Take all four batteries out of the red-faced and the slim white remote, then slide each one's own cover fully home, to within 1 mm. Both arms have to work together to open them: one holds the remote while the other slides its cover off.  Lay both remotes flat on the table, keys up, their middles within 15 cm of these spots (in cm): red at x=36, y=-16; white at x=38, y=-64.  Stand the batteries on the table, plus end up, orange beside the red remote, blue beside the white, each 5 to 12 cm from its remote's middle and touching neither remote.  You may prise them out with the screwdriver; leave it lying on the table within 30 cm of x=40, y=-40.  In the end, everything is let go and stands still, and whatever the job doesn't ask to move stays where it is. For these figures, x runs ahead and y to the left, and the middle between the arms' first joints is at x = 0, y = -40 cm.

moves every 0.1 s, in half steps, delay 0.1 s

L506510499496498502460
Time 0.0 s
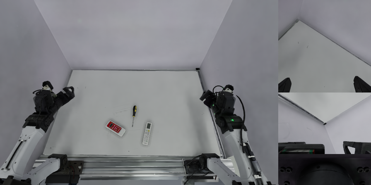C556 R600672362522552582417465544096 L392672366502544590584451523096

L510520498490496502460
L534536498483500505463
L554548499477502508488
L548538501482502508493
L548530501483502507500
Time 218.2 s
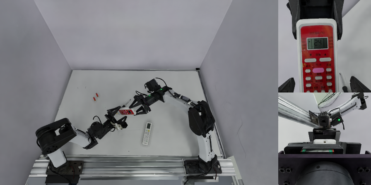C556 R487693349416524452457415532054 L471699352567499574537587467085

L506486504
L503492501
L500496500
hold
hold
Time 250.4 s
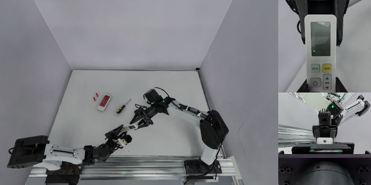C556 R489687323422524443446429544036 L475695324552515584551573455036

hold
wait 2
L500500500500500500534
L500498500500500500534
L500498500500500500531
hold
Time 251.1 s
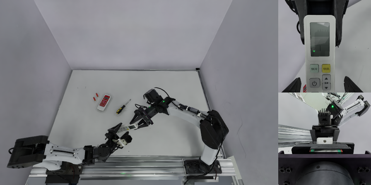C556 R489687324422524443446429544036 L475695324552515584551573455068

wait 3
L497500499
L495500498
L481504491499494503500
L469506483500490504500
R500500500502498499490 L455508467494490502500
R501502502503498501490 L447506457492488497500
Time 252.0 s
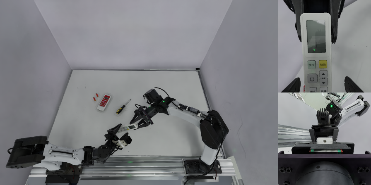C556 R489687324422524443446429545036 L474696322552516584549575455068

R498506505514496507490 L454504459484490487460
R496508510525494513490 L465506465480490483460
R494514518536490519490 L476514484471486478470
R491520525545488524490 L483518496467484473495
R489524531547486523490 L488518507461480469500
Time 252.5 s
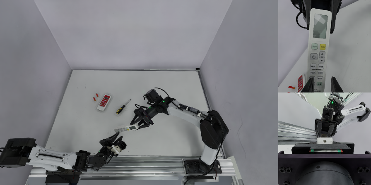C556 R490687323422525442450420533036 L468698315552523582555565447025

R490532533546486522490 L493508509458478463500
R495534530545486520490 L498504510454476459500
R501532528548488521490 L497506512454476459500
R507530525551486522490 L497510512452476459500
R511528526552486521490 L496512510452478459500
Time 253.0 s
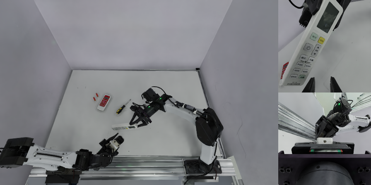C556 R489690325424527440461408508036 L467701316547533581571540442025

R515530524554484520490 L499512507450478460500
R520532522556482520490 L501510506450478460500
R524536520558482519490 L504508505450478460500
R525538522558480519490 L504508505451478462500
R525542524557480517490 L504510505451478462500
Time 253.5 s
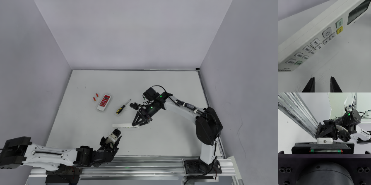C556 R492691326426534441476406476036 L467706317546546576583509445025

R526542526559478516490 L504508505453480461500
R526548530558478514490 L505506502453480461500
R526552535560478513490 L507504501453480461500
R524560542559480512490 L507502501453480461500
R522566547559480512490 L510500502454480463500
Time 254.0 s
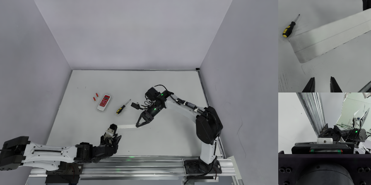C556 R495695328429542444490415448036 L466711318546557568588483455025

R521572550559480510490 L510500502454480463500
R520580552558480508490 L512498502454480463500
R518586553558480508490 L511498500453480461500
R516590554558478508490 L511496500455478461500
R515592550557478506490 L511498500455480461500
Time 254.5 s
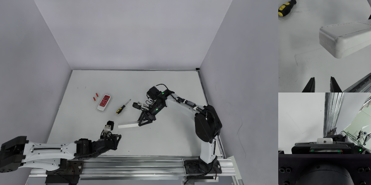C556 R498703335430553452507438422036 L466715318550566556586455476025

R514594548557478506490 L511502500456480462500
R512588543555478507490 L509506501455480465500
R510584539554478510490 L508510499455480465500
R507578532550478509490 L506512499455480465500
R508574523547476508490 L506514498456482464500
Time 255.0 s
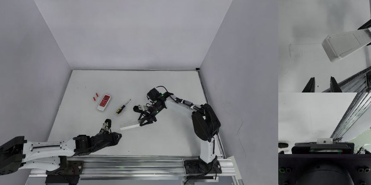C556 R499713339431561460522465409036 L466717318555570545578438500025

R506566515543476510490 L508512499456482464500
R502560506543476510490 L510510498458484463500
R501554497541474511490 L513508499464486467500
R498546494541474511490 L513510499470488471500
R491538495540476513490 L513516499478490479500
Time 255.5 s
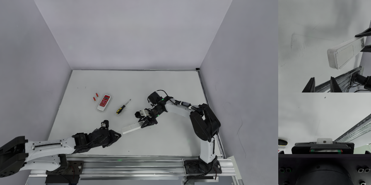C556 R500721338432563464536486408036 L466721318562570535566429523025

R489536494536480513490 L509524501485494485500
R493538499528486510490 L507526501492496491500
R493534505522492506490 L506522504495496493500
R495530509517496504490 L507514506497496493500
R497532508513498501490 L507506506499496494500
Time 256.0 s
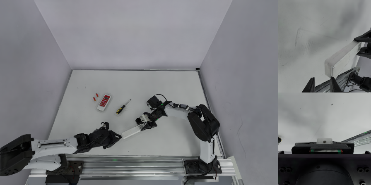C556 R499726336430563466545500410036 L466725317564570532563428529025

R498536505511498500490 L504506505499498494500
R500538504507498497490 L502504506
R500538504507500497490 L502506506
R502540504505500496490 L502504506
R503546501504500494490 L502502506
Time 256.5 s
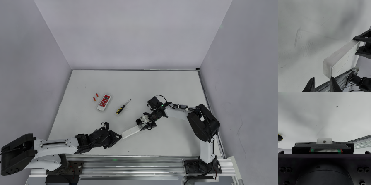C556 R498727337429562468545505411036 L466726318565569533562428529025

R503542501503500492490 L502502504
R503538501501500493490 L502502504
R504536500501500493490 L502502504
R504536500501500493490
R504536500501500491490
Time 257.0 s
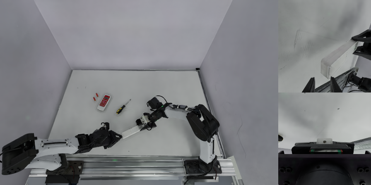C556 R498728337428562468545506411035 L467727318565568533561427530025

R504534500501500491490
R506530499501500491490
R504518498
R502506499
hold
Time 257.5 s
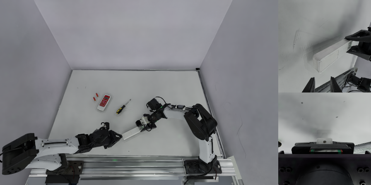C556 R499733337431565468545505411035 L467726318565568533561427530025

hold
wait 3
R500504500
R501512497497500499490
R503518497
R503524497
